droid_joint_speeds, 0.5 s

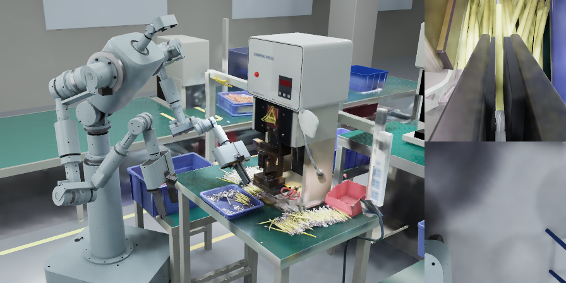R joints 153 -67 -82 -119 27 129 5, 378 -422 113, 24 -2 -97, 0 -100 2, 88. L joints 26 95 -34 -87 5 60 -29, 546 -14 53, 64 -42 -64, -55 -84 -1, 3. Camera 1000 -1674 853, -32 88 -34, 94 34 0

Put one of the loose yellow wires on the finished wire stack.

[0.00, 0.00, 0.00, 0.00, 0.00, 0.00, 0.00, 0.01, -0.01, 0.00, 0.00, -0.01, 0.00, 0.01, 0.00, 0.80]
